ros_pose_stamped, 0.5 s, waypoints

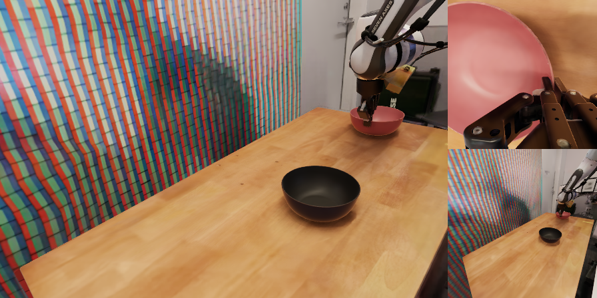R 595 -259 61, 3 -21 -98, -13 97 -21, 4. Camera 185 682 450, 70 -56 -43, -65 -75 -9
pose: {position: {x: 0.5946, y: -0.2592, z: 0.0614}, orientation: {x: -0.065, y: 0.992, z: -0.107, w: 0.006}}
gripper: {position: 0.0036}

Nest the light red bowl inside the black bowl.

pose: {position: {x: 0.5831, y: -0.2065, z: 0.1169}, orientation: {x: -0.062, y: 0.992, z: -0.109, w: 0.006}}
gripper: {position: 0.0000}
